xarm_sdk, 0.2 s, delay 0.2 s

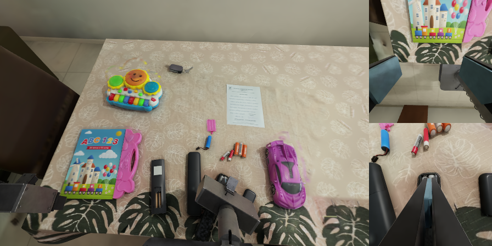R 465 -59 33, 55 -17 -82, -46 -88 -13, 0. L 392 413 163, 0 2 -100, 1 -100 -2, 82. Camera 374 65 608, 48 1 -88, 2 -100 0
right.set_servo_cartesian([465.4, -58.6, 32.5, -170.8, -34.1, -32.9])
right.set_gripper_position(0)
left.set_servo_cartesian([392.3, 413.1, 163.5, -178.9, 0.1, 0.5])
left.set_gripper_position(850)

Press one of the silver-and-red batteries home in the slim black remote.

right.set_servo_cartesian([443.5, -49.4, 53.7, -173.3, -31.2, -26.9])
left.set_servo_cartesian([398.5, 371.3, 163.3, -189.2, -2.5, 2.9])
left.set_gripper_position(485)
